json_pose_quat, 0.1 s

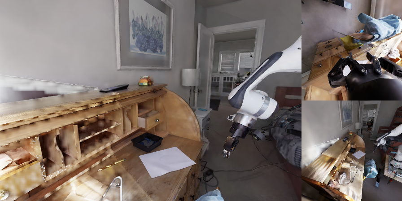R 429 -11 121, 19 44 -88, -13 90 43, 62. Camera 167 679 543, 75 -63 -21, -64 -76 -1
{"arm": {"position": [0.429, -0.011, 0.121], "rotation": [0.106, -0.041, 0.968, 0.224], "gripper": 0.062}}

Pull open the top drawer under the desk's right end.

{"arm": {"position": [0.458, -0.025, 0.087], "rotation": [0.132, -0.048, 0.962, 0.235]}}
